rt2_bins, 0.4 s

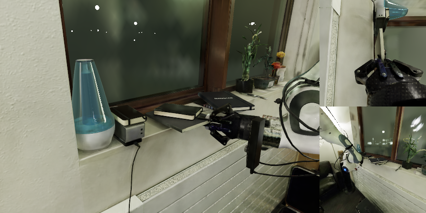R 704 172 25, 91 41 -2, 2 0 100, 13. Camera 317 683 278, 72 -62 -31, -65 -76 0

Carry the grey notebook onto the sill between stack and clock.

0 129 128 118 128 128 128 255
